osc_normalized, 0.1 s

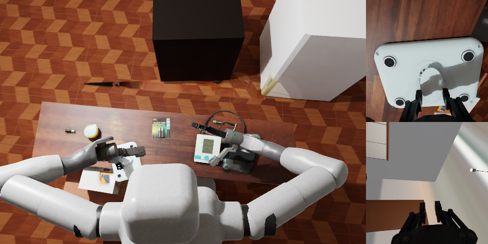R 351 -71 250, 28 93 22, -31 -13 94, 17. L 237 269 36, 1 2 -100, -97 -25 -1, 36. Camera 48 -38 1214, 31 1 -95, -1 -100 -1

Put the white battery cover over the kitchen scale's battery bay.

[0.000, 0.000, 0.000, 0.000, 0.000, 0.000, 0.52, 0.001, 0.000, -0.003, 0.000, 0.000, 0.000, 0.19]
